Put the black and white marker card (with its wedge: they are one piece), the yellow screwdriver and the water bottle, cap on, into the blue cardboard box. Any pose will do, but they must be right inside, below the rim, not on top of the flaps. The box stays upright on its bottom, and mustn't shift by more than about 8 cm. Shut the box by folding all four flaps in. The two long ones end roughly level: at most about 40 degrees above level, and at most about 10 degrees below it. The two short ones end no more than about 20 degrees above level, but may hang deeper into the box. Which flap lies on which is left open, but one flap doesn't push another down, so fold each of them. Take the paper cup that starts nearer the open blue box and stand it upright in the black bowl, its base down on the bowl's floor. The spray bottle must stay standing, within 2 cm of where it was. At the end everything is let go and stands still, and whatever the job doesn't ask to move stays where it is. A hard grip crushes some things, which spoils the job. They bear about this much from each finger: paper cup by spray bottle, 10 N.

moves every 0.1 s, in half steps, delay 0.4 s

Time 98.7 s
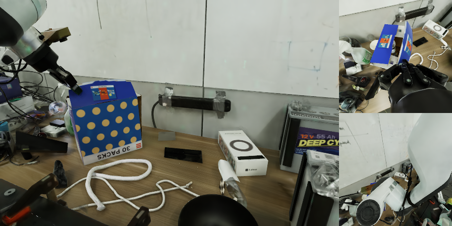C521 R427543414542581542572499430000e438409312

R484474515499500506500
R480434506489500515500
R477398498482500520500
R482392496482498520500
R490400493486498516500
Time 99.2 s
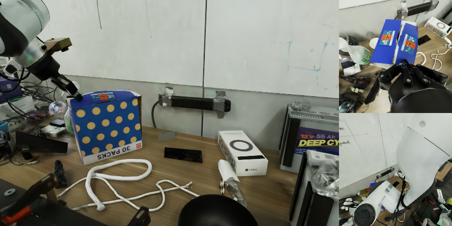C521 R425548417542581541571499430000e436412317

R498438490491498509500
R501474487494498504500
R503496488
R505506489
R506504492
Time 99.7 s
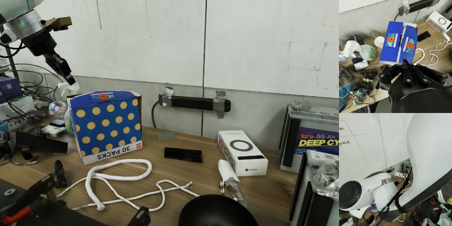C521 R421534418533589533571500429000e439408310

R504502495
R504500497
hold
hold
hold
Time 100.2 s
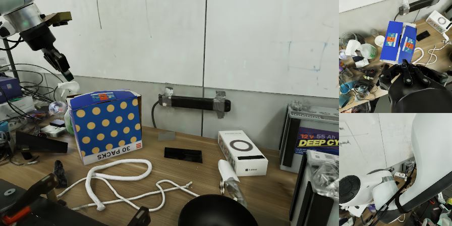C521 R421531417531590531571500430000e440406307

hold
R500482500
R502464501
R502450523497494501540
R502440547496488500540
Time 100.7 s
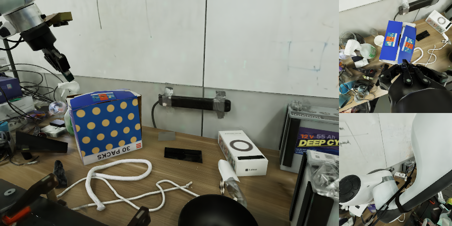C521 R421531417531590531571499430000e440406307

R504462577493484501539
R504490595491482500529
R501518606491482500520
R497540614488482501511
R495550619488482501500
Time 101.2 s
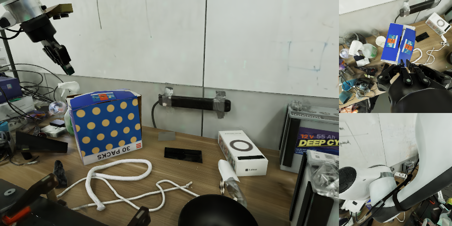C521 R421524419529591530574499432018e440406306

R493552623488480501500
R495548624490480502500
R495546624490480502500
R495546624490482502500
R495546624490482502500
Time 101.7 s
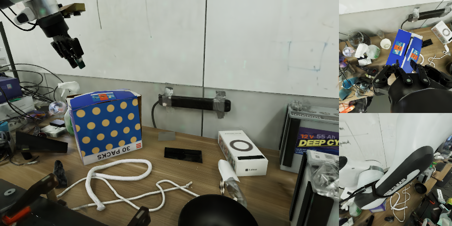C521 R423524434526592528581495442043e441410315

R495548624490482502500
R495550624490480502500
R494564616490480502500
R495578610489478504500
R494588603489478504500
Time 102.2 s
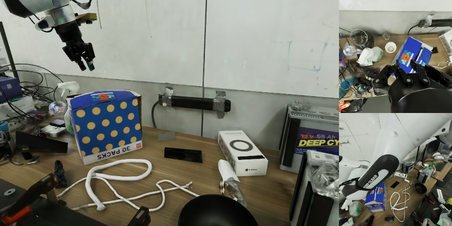C521 R424529452521594526588493453043e442421330

R494602588491478505500
R494610574491478505500
R493616563492478503500
R493612548492480503500
R492602536494482504500
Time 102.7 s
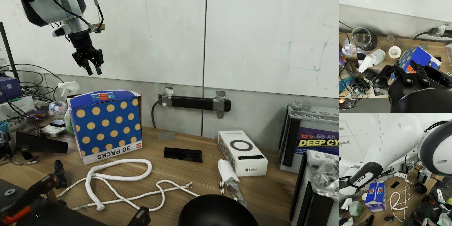C521 R424537467517596522594491466043e443437343

R492588527496486503500
R493574523496488503500
R493562519497490501500
R492552516499492502500
R493546514500494500500
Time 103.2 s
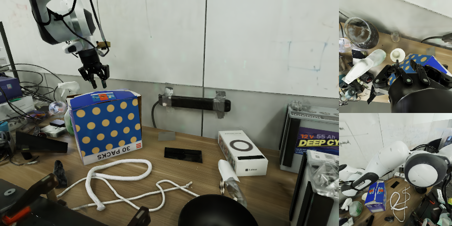C521 R424554474512598519597492479043e443454351

R492542512
R493542510500496500500e506548511
R493542510500494500500e506548510
R498544510
R504540511
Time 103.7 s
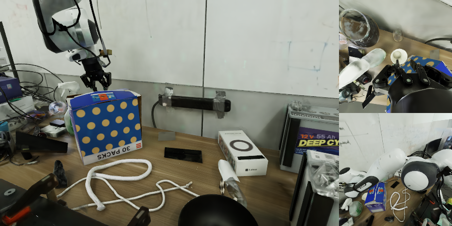C521 R424561476510598517599493485043e444460353

R503536508
R500530509
R498526508
R498524508
R499524506
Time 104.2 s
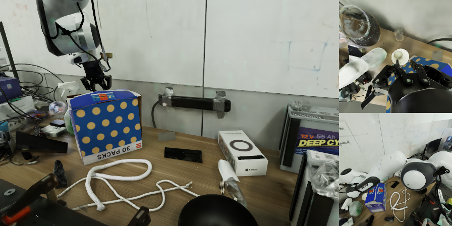C521 R423565476507598517599495487043e445463354

R499522506
R498516504
R497506505
R496498503
R497494501
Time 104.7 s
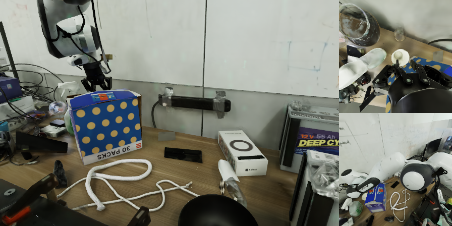C521 R423567476508598517599494487043e445465355

R501496498
R504498497
R504500497
R504500497
R504500497
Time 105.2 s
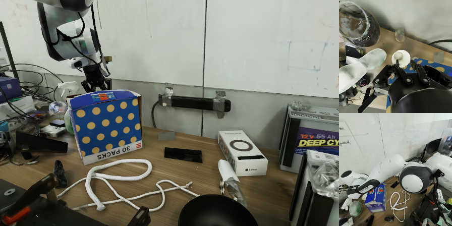C521 R423568477509598518599493488043e444468355

R504498497
hold
hold
hold
hold
R499510497
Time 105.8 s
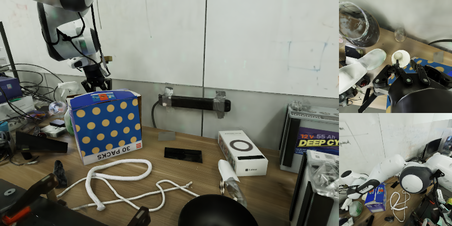C521 R423568477509598518599493487043e444468355

R501522498
R500548500
R498570504
R497582505
R496582514
R495570520
R494556522505498503500
R495546524505498503510
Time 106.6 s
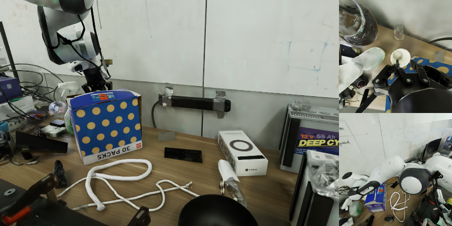C521 R424573475510598516599492487043e444470355

R495540524505498503510e498566499
R499530522505498503507e503556499
R499530517505498504500
R501528512502502505500
R504528511501502507500
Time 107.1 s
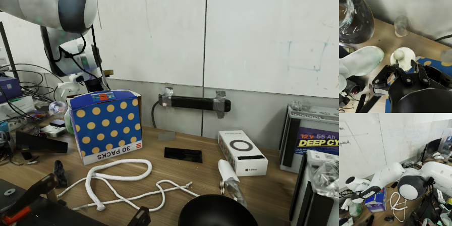C521 R423584475511598515599491487049e442478356

R502528510501502507500
R501524507501502507500
R501524507
R501524507
R500520509
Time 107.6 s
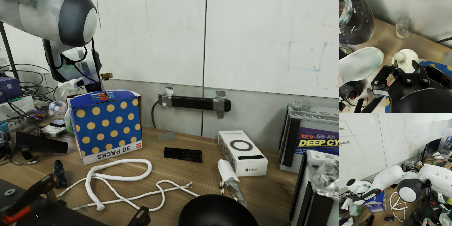C521 R423588476511598517599490488053e442484356

R500516509
R498512508
R498510508
R497508507
R499508506
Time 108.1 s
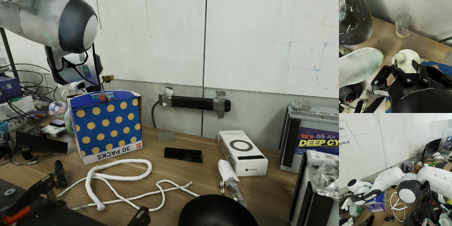C521 R423591476511598517599491487053e442487356

R501506503
R504504502
hold
hold
hold
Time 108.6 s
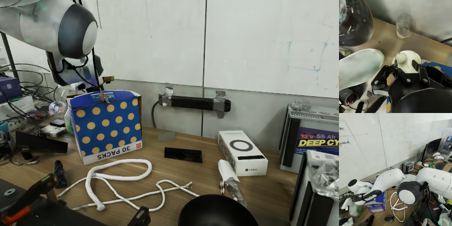C521 R423592477509598517599493487053e441489355

hold
hold
hold
hold
R499504497
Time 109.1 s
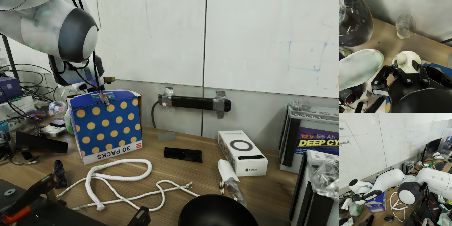C521 R423592477509598517599494487053e441490355

R499510497
R499510497
R499510497
R499510497
R499510497
R499510497
R498508499
R498508499
R499508497
R499508497
R502508496
R502508496
R502508496
R502508496
R502496496
R502484496
R502456496
R502426496
R502384496
R503348495
R505354489
R506374483
R507416477
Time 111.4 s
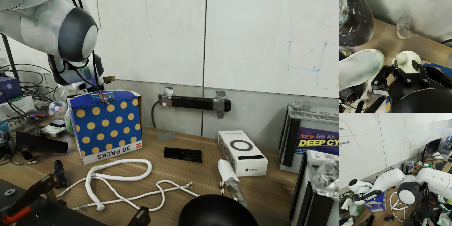C521 R423590478508598518599494488052e442489355

R505452476
R505472476
R505480480
R505476485
R506472487
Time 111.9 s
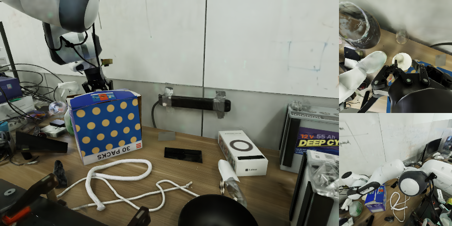C521 R422571480508598519599494489052e444475356

R503472488
R497482488
R492496485
R489510486
R491514491
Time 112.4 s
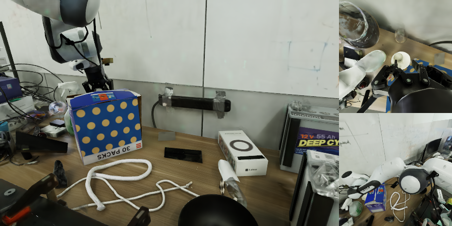C521 R424570479509598518599493487052e445473356

R495512497
R498506504
R500500509
R500500509
R501500507
